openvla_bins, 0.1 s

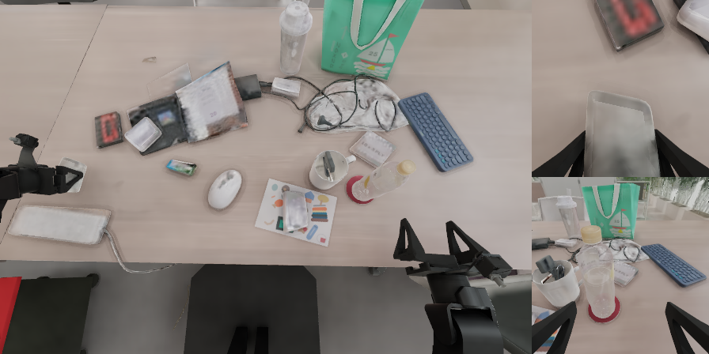R 324 98 421, 6 -85 52, 100 6 -2, 88. L -547 -8 582, 6 -16 98, 99 9 -4, 61. Camera 625, -1 -29 -96

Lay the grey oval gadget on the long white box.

128 128 128 128 128 128 225 126 134 126 128 124 114 137
